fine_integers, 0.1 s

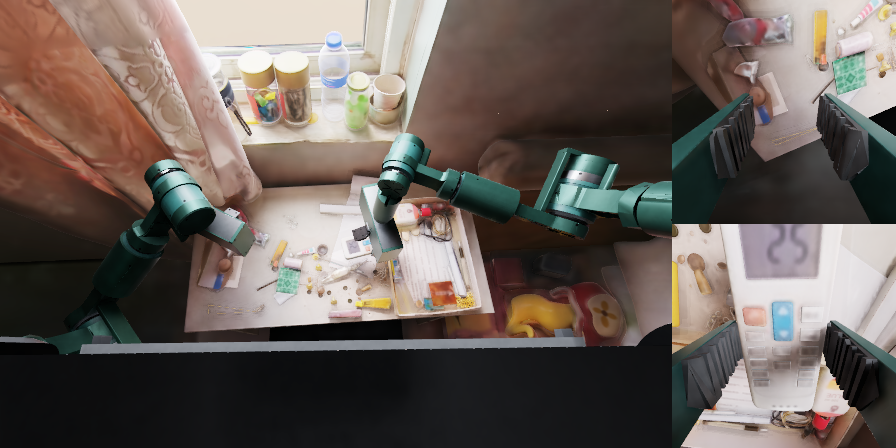R 313 -95 95, 1 1 -100, 97 23 1, 55. L 285 233 170, 0 0 -100, -46 -89 0, 43. Base. Head 0 68. Camera 60 -1 856, 37 0 -93, -1 -100 0
31344,-9525,9452,-19478,-24622,-190,5546,28518,23316,16960,-30517,7352,81,4306,0,0,0,-4,11872

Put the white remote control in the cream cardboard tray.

28749,-13529,9315,-20054,-24144,-78,4371,28862,21652,16217,-29375,11182,90,4243,0,0,0,-2,11857
